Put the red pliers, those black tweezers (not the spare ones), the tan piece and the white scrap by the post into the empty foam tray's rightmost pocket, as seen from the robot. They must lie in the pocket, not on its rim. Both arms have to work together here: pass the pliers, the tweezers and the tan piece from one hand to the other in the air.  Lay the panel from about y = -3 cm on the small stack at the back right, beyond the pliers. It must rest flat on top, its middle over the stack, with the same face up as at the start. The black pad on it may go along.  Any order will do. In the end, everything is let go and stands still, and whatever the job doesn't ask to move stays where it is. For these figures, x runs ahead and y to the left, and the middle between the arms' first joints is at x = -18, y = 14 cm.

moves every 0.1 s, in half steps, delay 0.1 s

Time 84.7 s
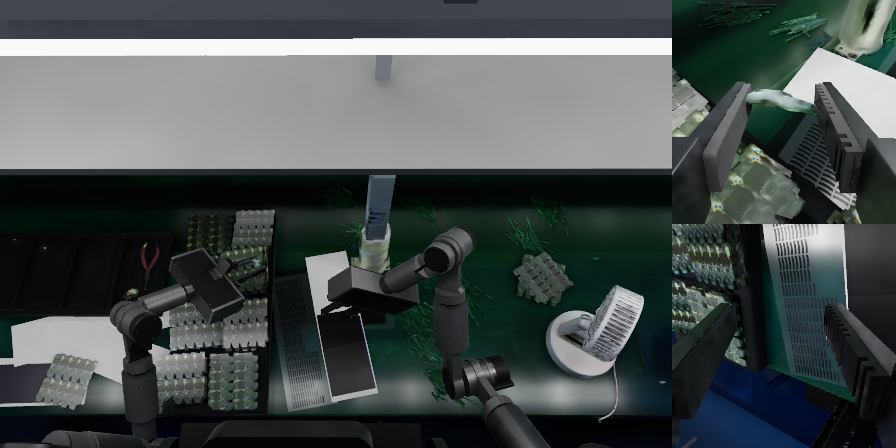C563 R502750330443582495582557500039e564739295 L445761365554552566580491441029e419756257

L207576466485408514490e531498422
L244564429486422516490e529494433
L307546420488440515490e522492449
L386524442492466510490e514494470
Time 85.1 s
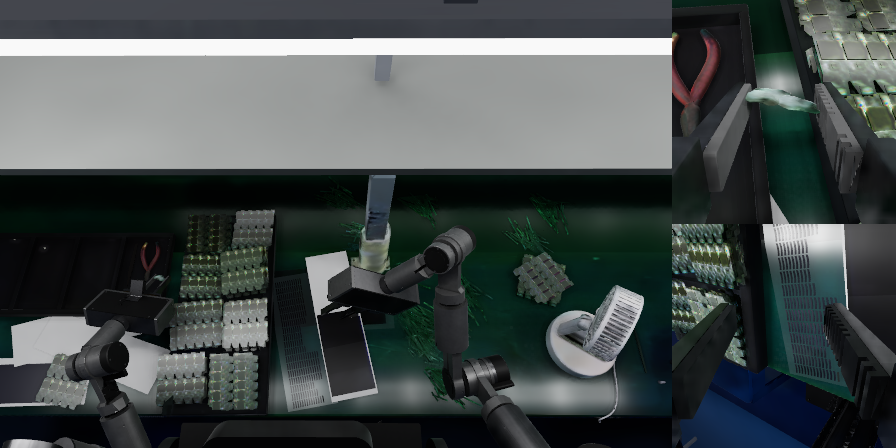C563 R502750330443582495582557500039e564739295 L389775353502563577600499498029e425756244

L459508476496488505490e505498490
L493502497
hold
hold
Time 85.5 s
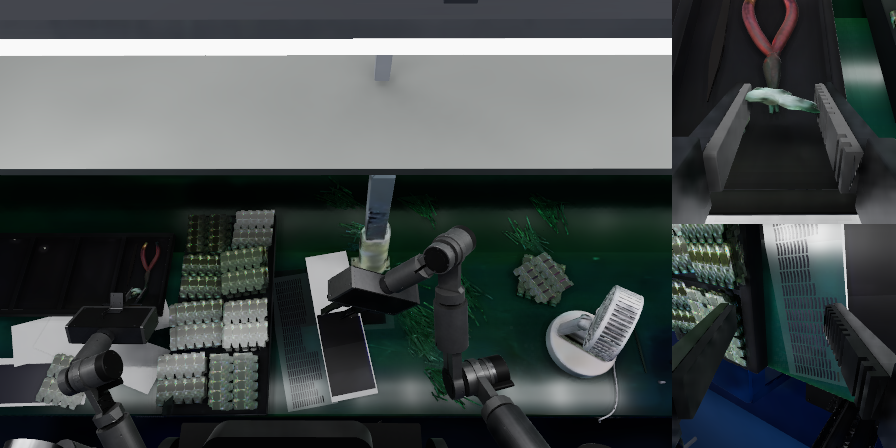C563 R502750330443582495582557500039e564739295 L386775351499564577600500501029e426756241

hold
L499512498
L499524498
L499530498
L500528500
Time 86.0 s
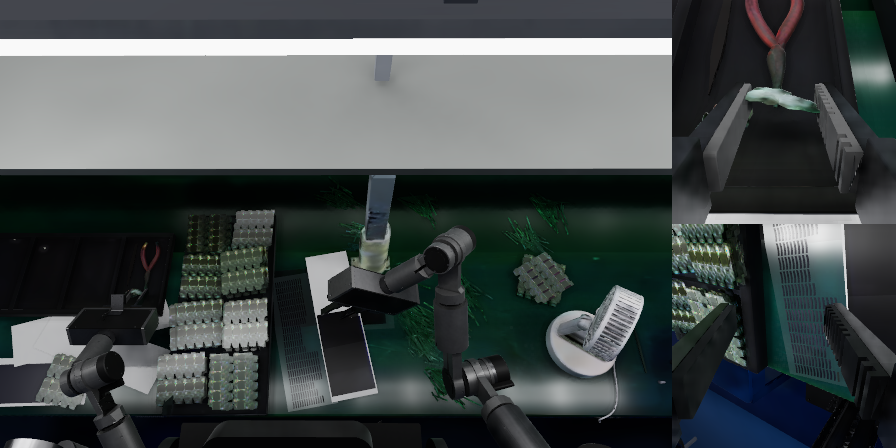C563 R502750330443582495582557500039e564739295 L386779351498564577600500502029e426756239

L500526500
L502526499
L502528499
L500518500
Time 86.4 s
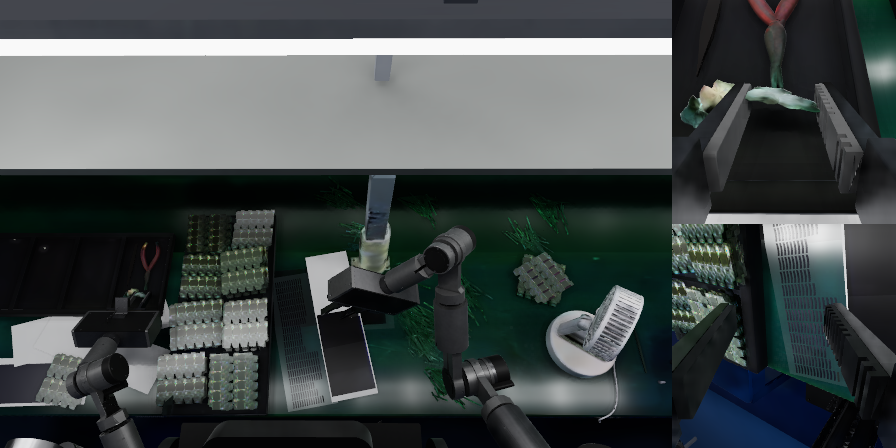C563 R502750330443582495582557500039e564739295 L386785351499564577600500502029e426755237

L500510500
L500508500
L500504500500500500514
L500502500500500500508
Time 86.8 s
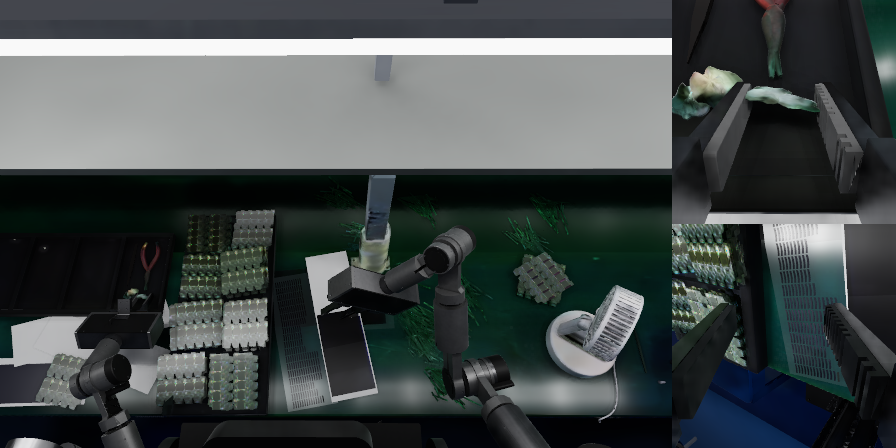C563 R502750330443582495582557500039e564739295 L386786351499564577600500502031e426755236

L500500500500500500505
hold
hold
hold
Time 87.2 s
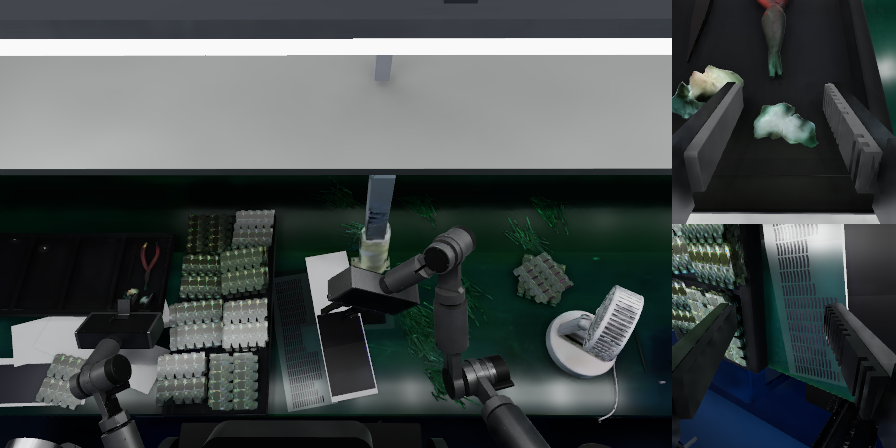C563 R502750330443582495582557500039e564739295 L386786351498564577600500502038e426755236

hold
L499488498
L501476497
L501476497
L501476497500500500512
L499472498500500500512
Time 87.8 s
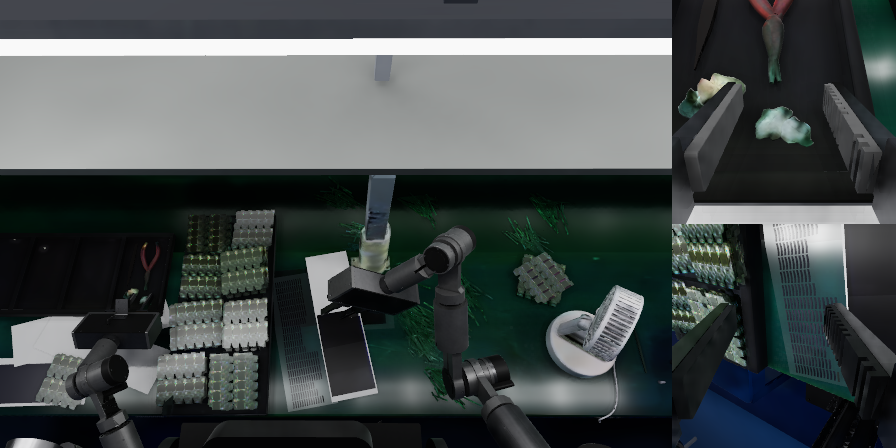C563 R502750330443582495582557500039e564739295 L386781350499564577600500501046e426755238

L500472500500500500506
L500472500
L500472500
L500484500e508498514
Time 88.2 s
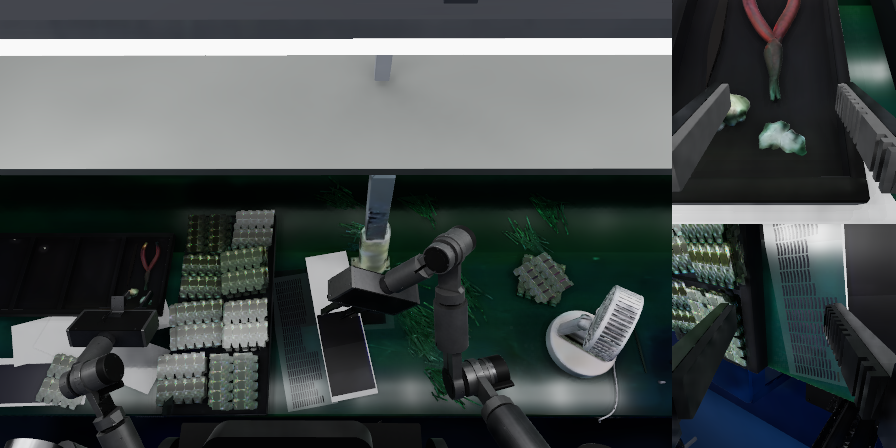C563 R502750330443582495582557500039e564739295 L386776350499564577600500501049e426756240

L498496501e510498508
hold
hold
hold
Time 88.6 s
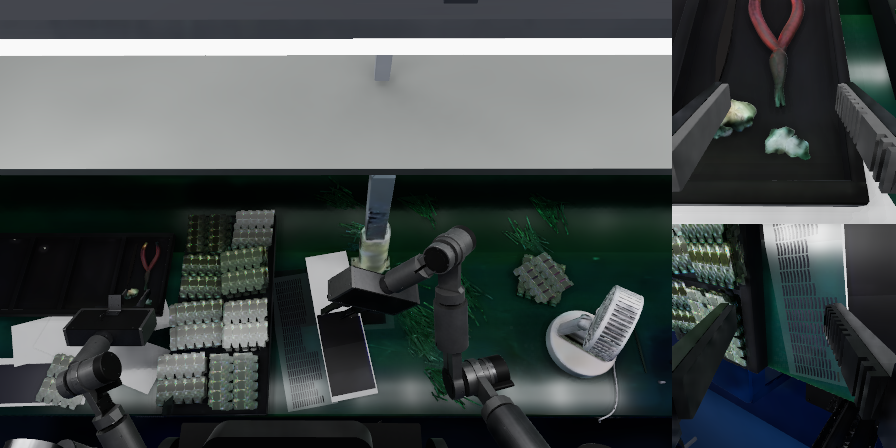C563 R502750330443582495582557500039e564739295 L385775350498564577600500502049e427755241

hold
hold
hold
hold
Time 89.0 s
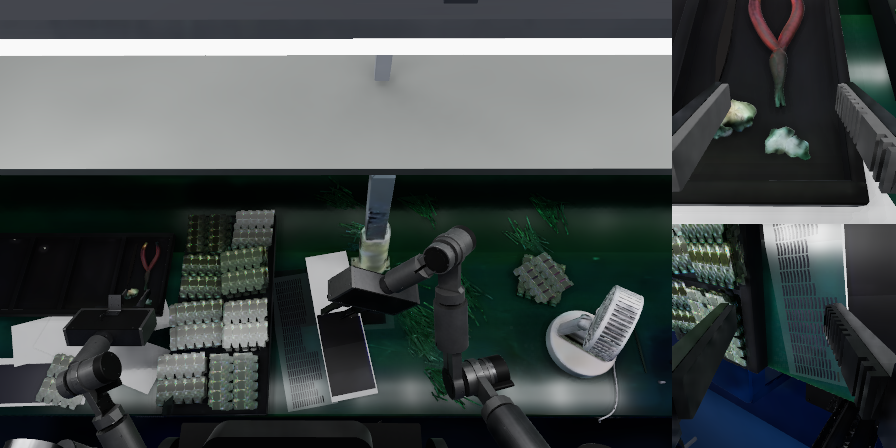C563 R502750330443582495582557500039e564739295 L385775350498564577600500502049e427755241

hold
hold
hold
hold
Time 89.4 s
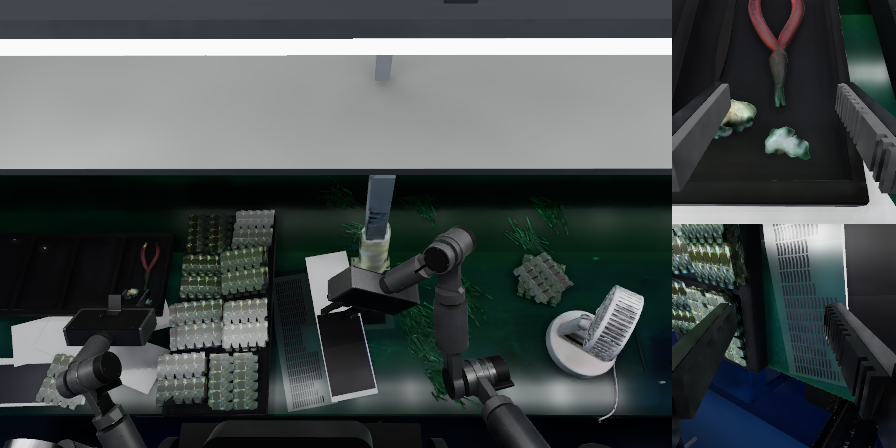C563 R502750330443582495582557500039e564739295 L385775350498564577600500502049e427755241

hold
hold
hold
hold
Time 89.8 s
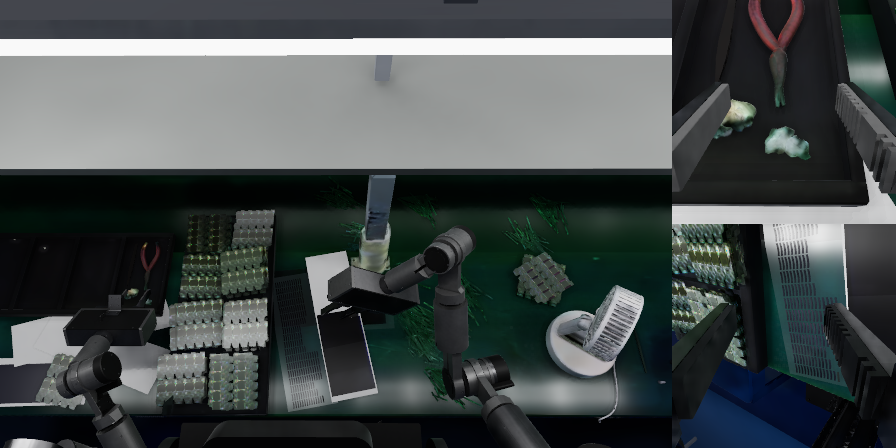C563 R502750330443582495582557500039e564739295 L385775350498564577600500502049e427755241

done
